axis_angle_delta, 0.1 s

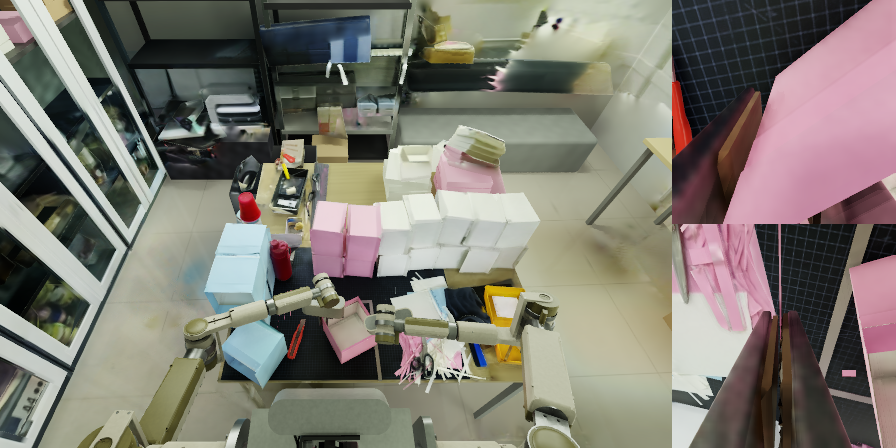R 444 -201 147, 23 -18 -96, -13 97 -22, 1. L 503 36 82, 0 -1 -100, -14 -99 0, 16. Camera -59 -9 1301, 65 0 -76, 0 -100 0

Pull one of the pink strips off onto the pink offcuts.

right position: -0.1 -6.2 -7.2; rotation: -0.97 0.17 0.19 2.5; gripper: 0.0
left position: 0.0 0.0 0.0; rotation: -0.54 0.81 -0.22 0.1; gripper: 1.3
